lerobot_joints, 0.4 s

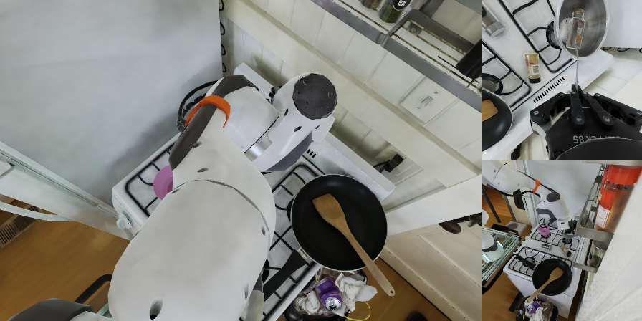R joints 13 11 8 -121 23 152 34, 613 251 206, 28 33 -90, 48 76 43, 4. Camera 258 48 879, 28 25 -93, 70 -72 1
{"j1.pos": 12.6, "j2.pos": 11.0, "j3.pos": 7.8, "j4.pos": -121.0, "j5.pos": 23.0, "j6.pos": 152.2, "j7.pos": 34.1, "grip.pos": 4}

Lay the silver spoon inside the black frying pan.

{"j1.pos": 12.5, "j2.pos": 10.5, "j3.pos": 7.7, "j4.pos": -121.6, "j5.pos": 23.5, "j6.pos": 152.4, "j7.pos": 33.7, "grip.pos": 1}
